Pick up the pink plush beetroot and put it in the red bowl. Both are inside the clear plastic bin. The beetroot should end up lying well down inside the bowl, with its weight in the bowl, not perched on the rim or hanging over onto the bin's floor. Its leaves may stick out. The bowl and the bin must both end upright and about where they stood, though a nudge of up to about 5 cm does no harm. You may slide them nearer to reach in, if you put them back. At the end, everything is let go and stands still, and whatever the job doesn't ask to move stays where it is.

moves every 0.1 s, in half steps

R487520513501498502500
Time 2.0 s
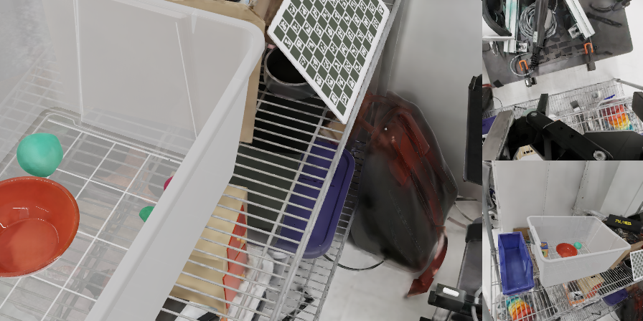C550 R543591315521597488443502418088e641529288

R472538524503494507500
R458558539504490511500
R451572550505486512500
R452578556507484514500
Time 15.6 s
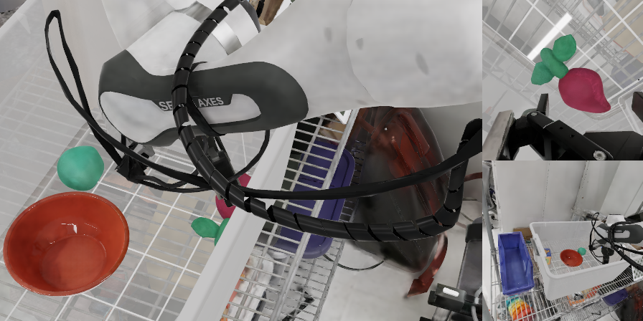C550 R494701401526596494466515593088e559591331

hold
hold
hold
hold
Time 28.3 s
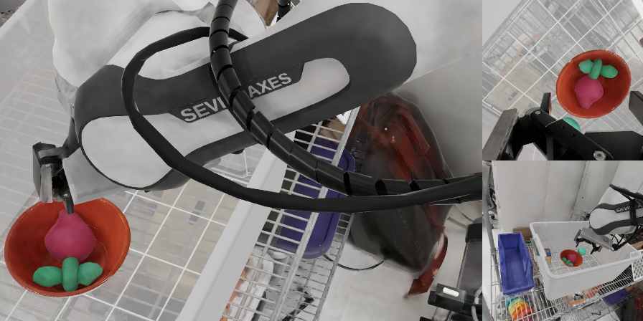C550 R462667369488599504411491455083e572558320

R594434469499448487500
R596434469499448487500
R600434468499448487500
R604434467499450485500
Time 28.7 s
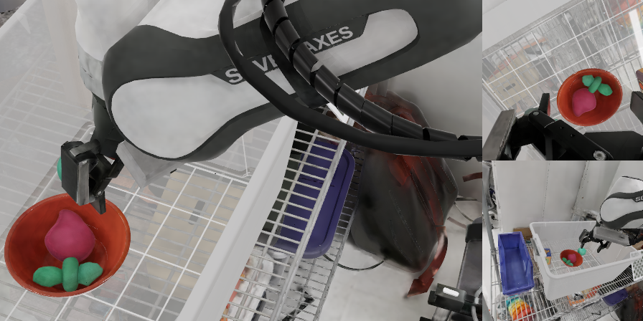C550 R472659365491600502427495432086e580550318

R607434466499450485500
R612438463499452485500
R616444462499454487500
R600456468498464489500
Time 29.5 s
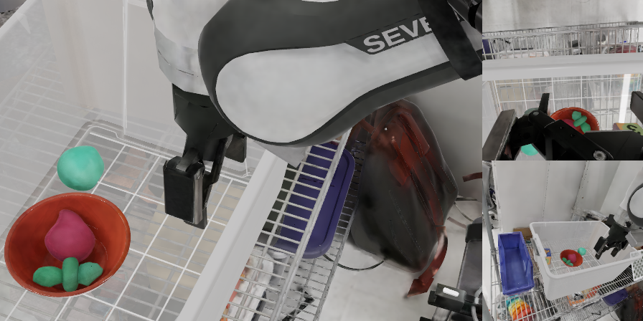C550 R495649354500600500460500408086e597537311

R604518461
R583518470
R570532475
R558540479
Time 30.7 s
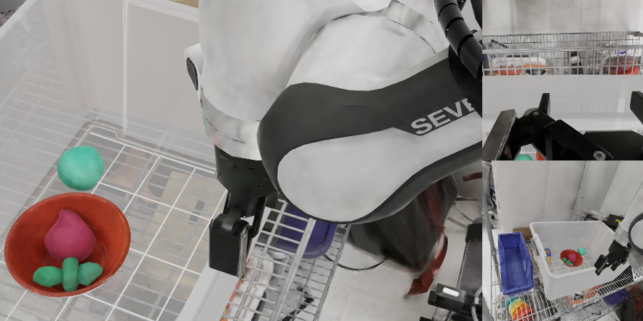C550 R501661350500600500463500407086e597537310

R447502533
R440500535
R441498533
R441498533
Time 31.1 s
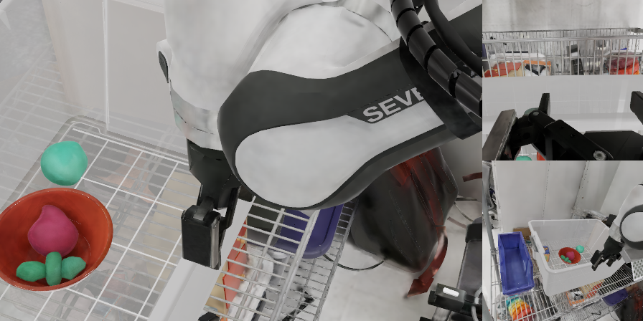C550 R495661352500600499463499407086e593539313

R450498529
R454498528
R459498525
R462496524
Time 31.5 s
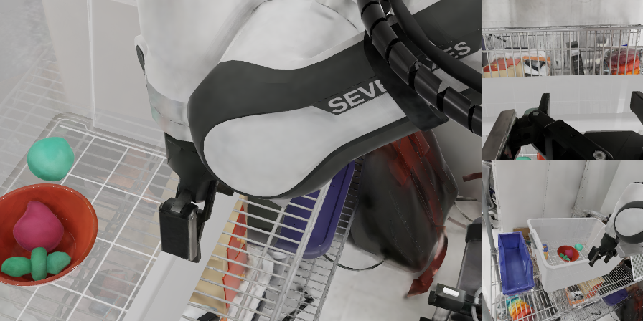C550 R490661354500600499463499407086e589542314

R463496524
R464496522
R471496520
R473496518
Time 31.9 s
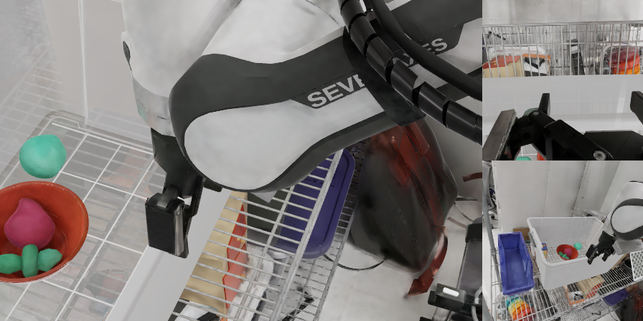C550 R487661356500600499463499407086e587543315

R475496519
R477496517
R480498516
R482498514
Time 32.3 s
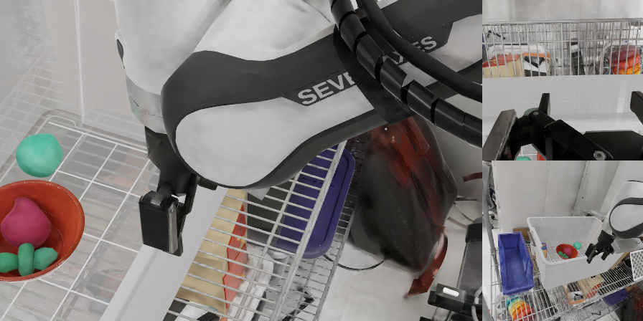C550 R486661356500600499463499407086e586544316

R484498515
R487496513
R487496513
R489498514
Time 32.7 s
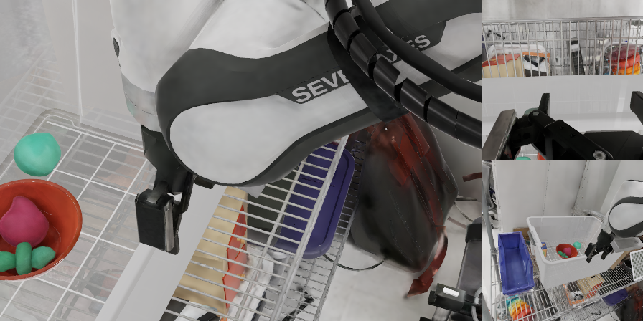C550 R485661357500600499463499407086e586545316

R491498510
R496498509
R501500506
R503500503
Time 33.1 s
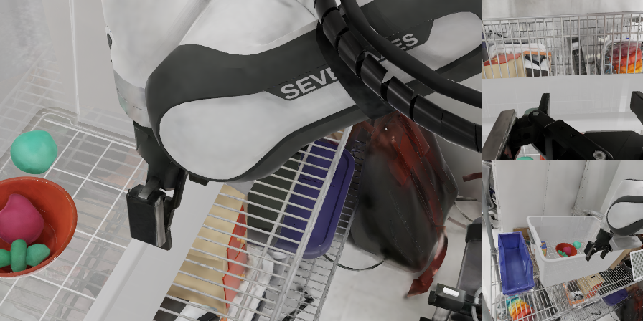C550 R484661358500600499461499408086e585546317

R506500501
R504500501
R504500501
R516496493
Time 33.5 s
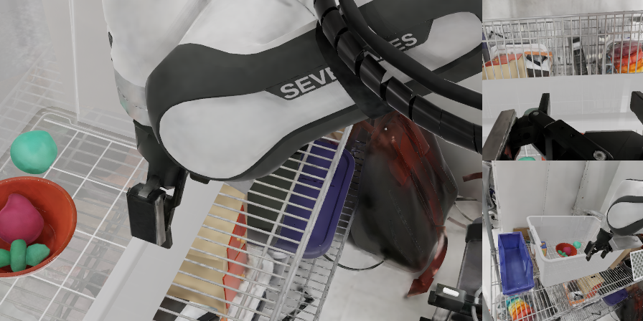C550 R484661358500600500460500408086e585545316

R530492486
R546468478
R565444468
R572406464
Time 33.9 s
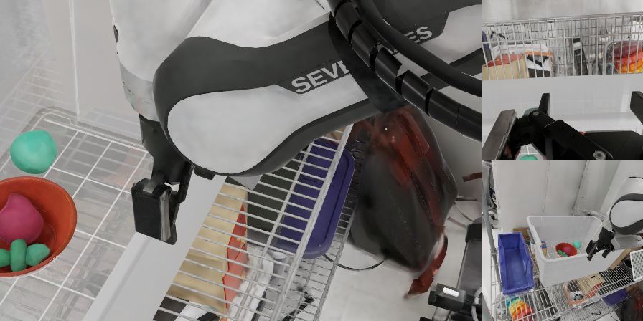C550 R486658358500600500460500408086e587543315

R577378461
R568402465
R555438468
R544480471
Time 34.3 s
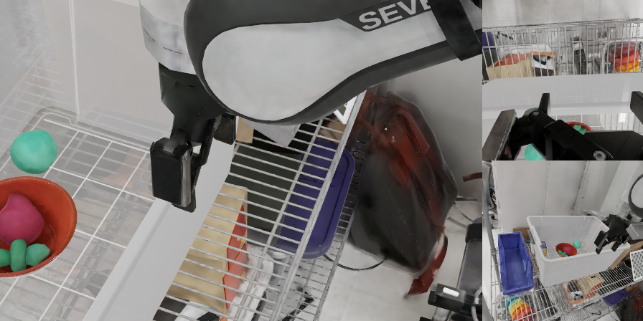C550 R491643356499600502460501408086e596537311

R535506475495496497500
R528512478495496497500
R521506480
R512496484
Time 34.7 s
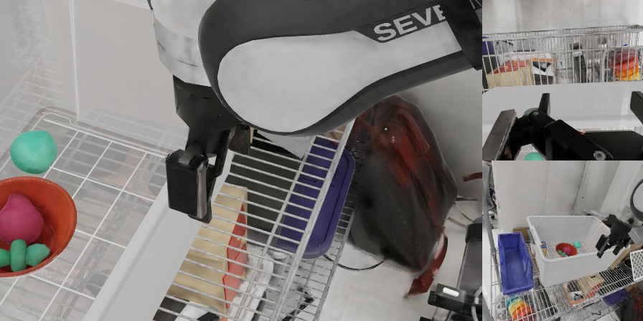C550 R494645354501600501460501408086e597537310

R505490489
R501490494
R500494500
hold
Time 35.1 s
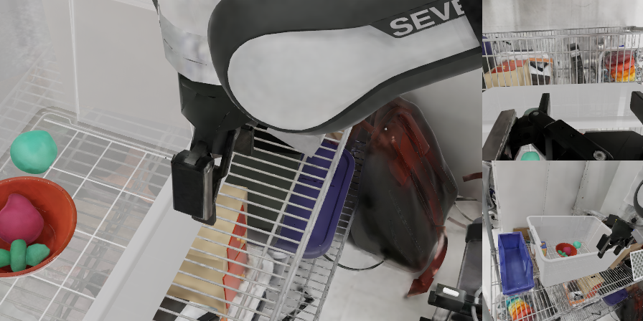C550 R495643353500600500462500408086e599536309

R497504503
R497504503
R495504503
R495504503
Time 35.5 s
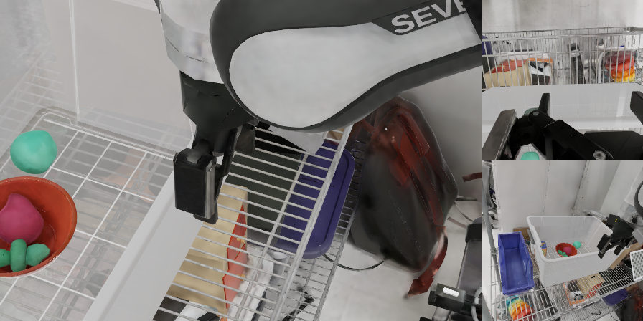C550 R495643353500600500462500408086e599536309

R496504501
R496504501
R496504501
R495504503
R495502503
R495500503
R495498503
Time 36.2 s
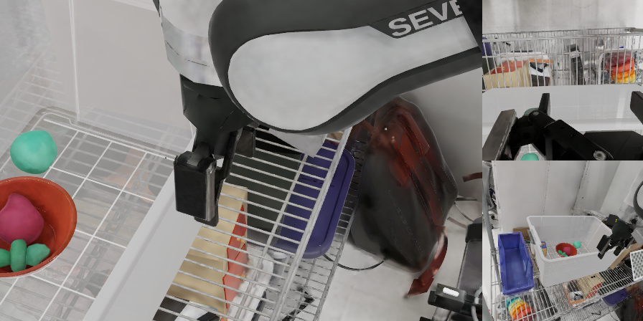C550 R496644353501600499462500408086e599536309

R493498503
R495498503
R496500501
hold
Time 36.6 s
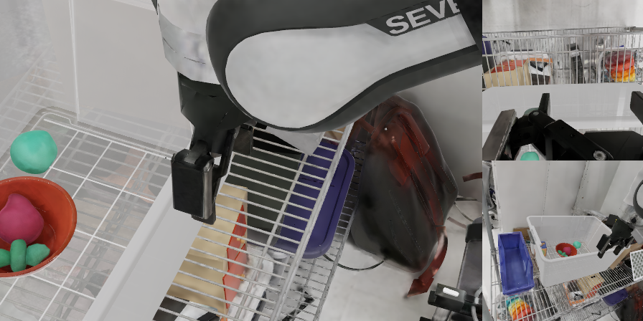C550 R495644353500600499462500408086e598536310

hold
hold
hold
hold
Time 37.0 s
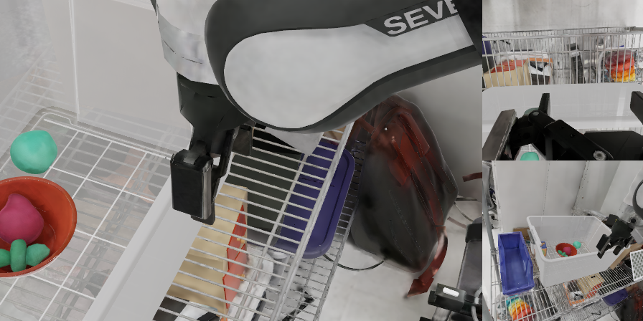C550 R495644353501600499462500408086e598536310

hold
hold
hold
hold
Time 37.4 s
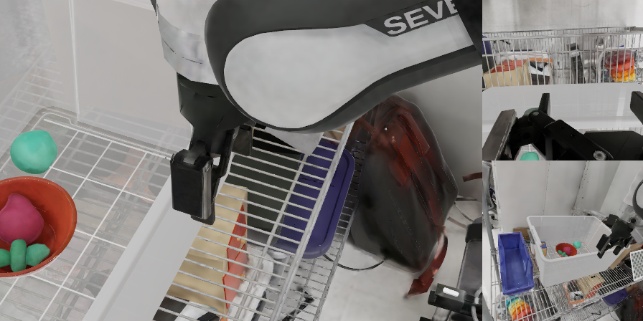C550 R495644353501600499462500408086e598536310

hold
hold
hold
hold
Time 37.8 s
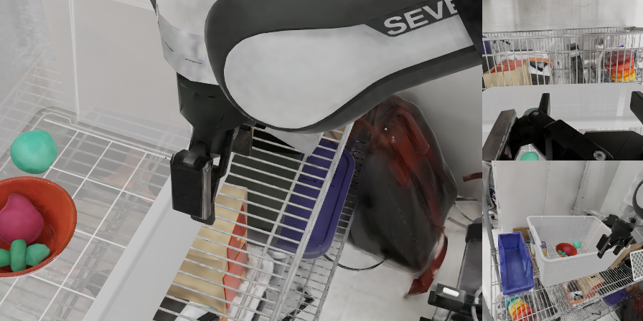C550 R495644353501600499462500408086e598536310

done
